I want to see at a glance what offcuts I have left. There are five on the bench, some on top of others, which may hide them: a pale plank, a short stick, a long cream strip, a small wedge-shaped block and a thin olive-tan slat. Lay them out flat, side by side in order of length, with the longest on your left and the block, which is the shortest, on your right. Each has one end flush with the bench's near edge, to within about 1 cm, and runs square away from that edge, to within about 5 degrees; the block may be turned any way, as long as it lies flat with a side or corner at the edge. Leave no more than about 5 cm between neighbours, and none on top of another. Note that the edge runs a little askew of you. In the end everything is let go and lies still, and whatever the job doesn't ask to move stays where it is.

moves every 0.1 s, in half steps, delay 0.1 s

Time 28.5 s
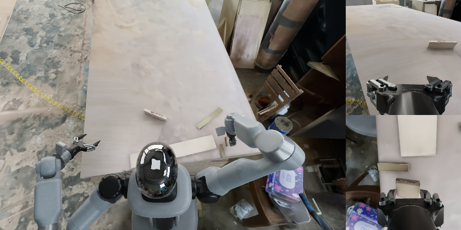C562 R602786350520598500486502599063e596644292 L389767354534559573591499458101e385726212

R520504462500506500490
R513508468500506500490
R517514470500506500490
R517516466498506499490
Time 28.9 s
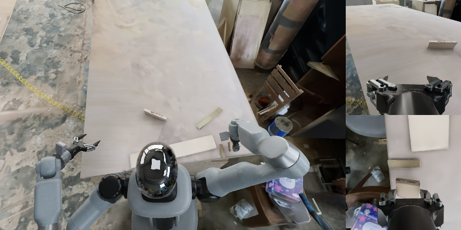C562 R606788342520598499491502600063e597644287 L389767354534559573591499458101e385726212

R511508481
R505512489e512508494
R505516493e516512499
R501518491
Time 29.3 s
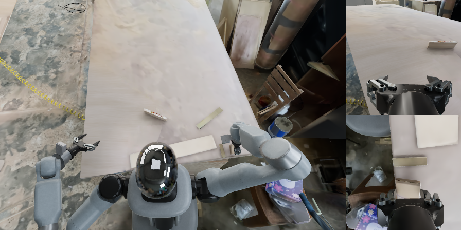C562 R608791340520598499492502600063e599645286 L389767354534559573591499458101e385726212

R503514492
R504512491500502500490
R505512493
R501512496
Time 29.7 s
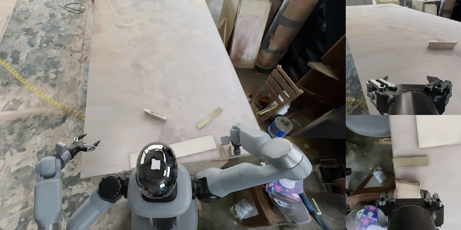C562 R608793339520598500493502600063e601646287 L389767354534559573591499458101e385726212

R501512496
R501510498
R501506498
hold
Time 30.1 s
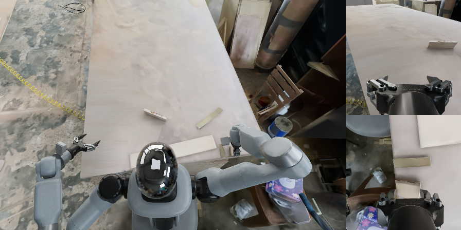C562 R608795339520598499493502600063e602647288 L389767354534559573591499458101e385726212

hold
hold
R500500500498500499514
R500500500500500500513
R500500500500500500511
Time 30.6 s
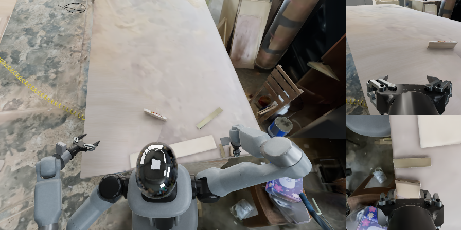C562 R608795339521598499493503600072e602647288 L389767354534559573591499458101e385726212

hold
hold
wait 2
R499476502
R497450500
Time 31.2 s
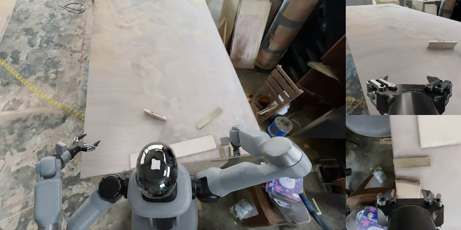C562 R608793338520598498493503600075e600646287 L389767354534559573591499458101e385726212

R473450503502498501526
R450462501500498503526
R432480498499496504518
R430490502499496504505
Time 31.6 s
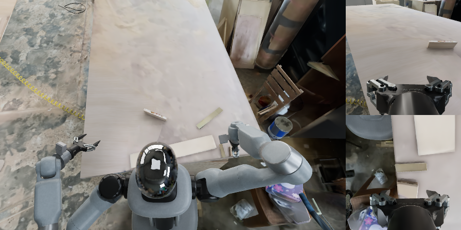C562 R600785339519598499492503600100e597643283 L389767354534559573591499458101e385726212

R428498498499496504500
R428502498499496504500
R426506497499494504500
R428506498499494504500
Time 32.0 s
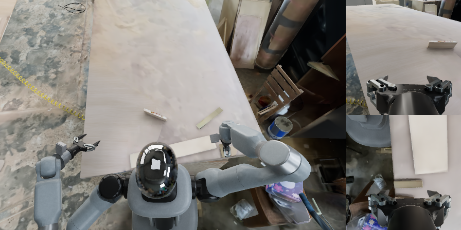C562 R585785339516599500490502599101e596642285 L389767354534559573591499458101e385726212

R426504497498496506500
R428504498499496504500
R430506499499494504500
R427506495498494503500
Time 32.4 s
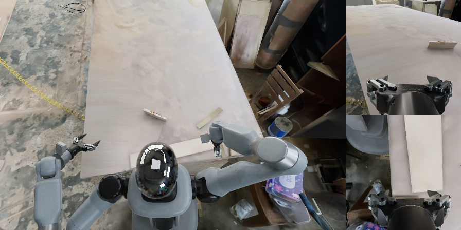C562 R571785339512599500488502599101e594643291 L389767354534559573591499458101e385726212

R429504496498496503500e467490543
R428506498499494504500e457484543
R431506497499494504500
R432506496498496503500
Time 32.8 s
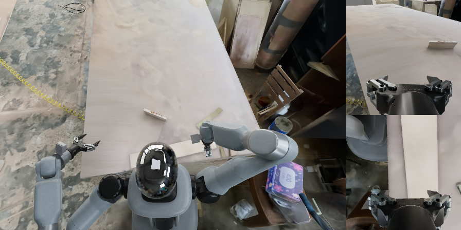C562 R556786339509600499485502599101e588641299 L389767354534559573591499458101e385726212

R431504497498496503500e448488542
R430504499499494504500e435482540
R432504503500494503500
R430504502499496504500
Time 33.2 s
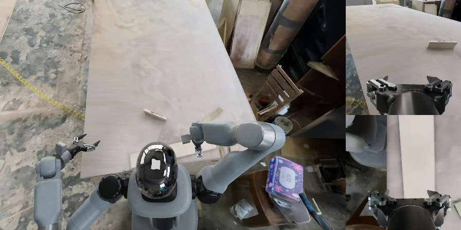C562 R541787339507600499483502598101e579639307 L389767354534559573591499458101e385726212

R430504502499496504500e442492533
R430504502499496504500e435490530
R432504503500494503500
R432506503499496504500
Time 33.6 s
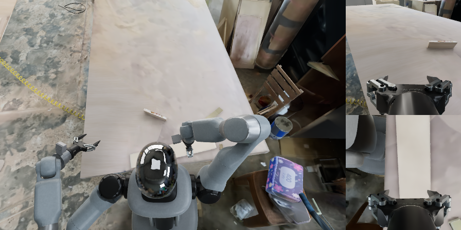C562 R527787339504600498480502598101e569638313 L389767354534559573591499458101e385726212

R457504501
R464504502
R460504501499498502500
R460506501
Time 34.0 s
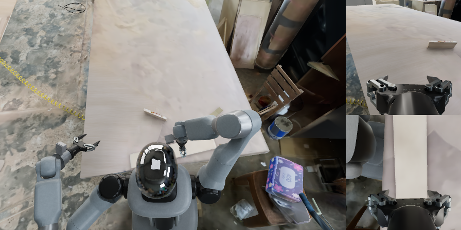C562 R518788339502600498479503598101e564639318 L389767354534559573591499458101e385726212

R476504503
R480504500500498503500
R480506500
R481506499
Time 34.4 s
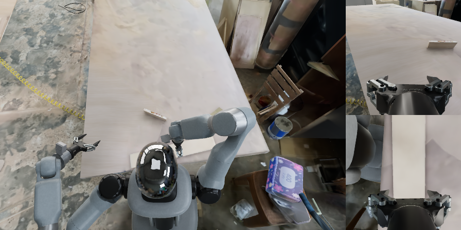C562 R513789339501600498478502598101e561640320 L389767354534559573591499458101e385726212

R483506500
R486504502
R492504501
R493506500
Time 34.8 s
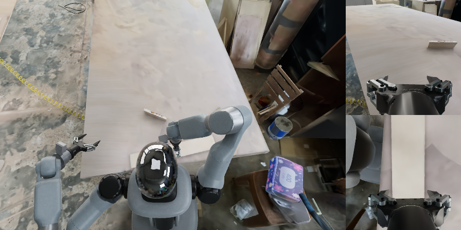C562 R511790339501600498478502597101e559641322 L389767354534559573591499458101e385726212

R493508500
R493508500499498502500
R493508500
R496504499
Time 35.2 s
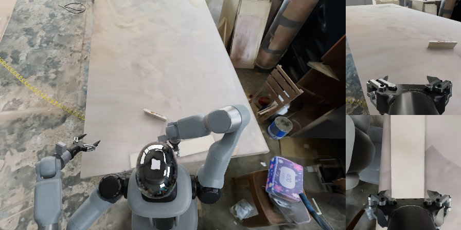C562 R510791339500600497477503597101e558642324 L389767354534559573591499458101e385726212

hold
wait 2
R498510499
R498518499
R500514497
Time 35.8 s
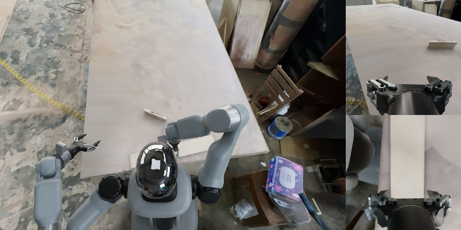C562 R509793339500600498477502597101e558643325 L389767354534559573591499458101e385726212

R501512498
R501514498
R502514497
R502512497e506514516
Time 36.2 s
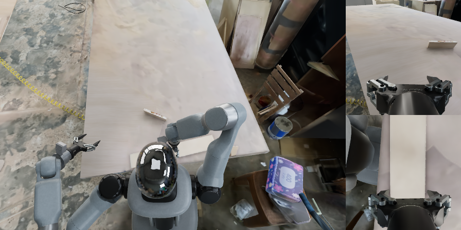C562 R509795339500600498477502597101e557644327 L389767354534559573591499458101e385726212

R501512498e507516517
R498512499
R500508500
R502506501
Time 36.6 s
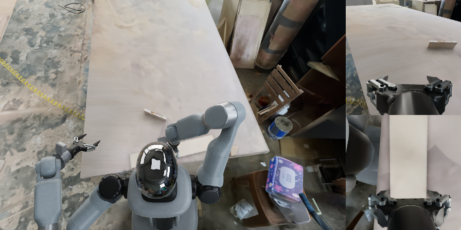C562 R509797339500600497477503597101e557646330 L389767354534559573591499458101e385726212

R502506501
R502504501498500499474
R503502500498500499474
R502502501501500498481
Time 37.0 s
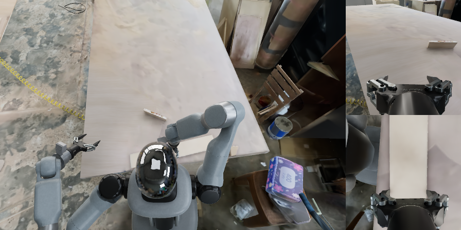C562 R509797339500600497477503597093e557647330 L389767354534559573591499458101e385726212

R503502500501500498482
R503502500500500500482
R503502500500500500482
hold
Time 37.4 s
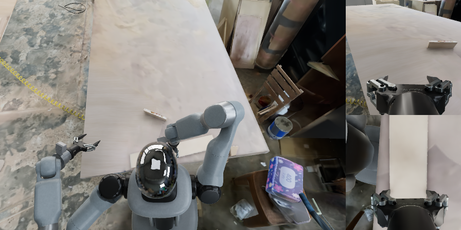C562 R509798339500600497477503597093e557646329 L389767354534559573591499458101e385726212

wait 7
R503478502
R502454504
R500444527
R500448544502496501490
R500468566503492502490
